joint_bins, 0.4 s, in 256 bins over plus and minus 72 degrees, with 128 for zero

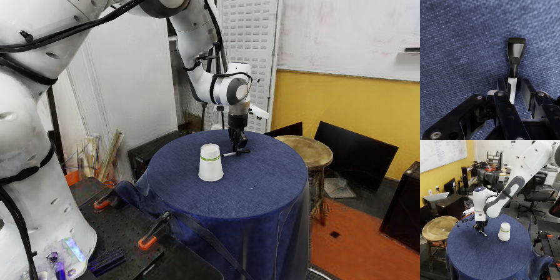R joints -14 43 10 -103 -14 144 -144, 642 -47 16, -1 0 -100, -54 -84 0, 25. Camera -51 -476 475, 69 57 -45, 62 -78 -3

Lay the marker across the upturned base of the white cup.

128 128 128 128 128 128 128 0
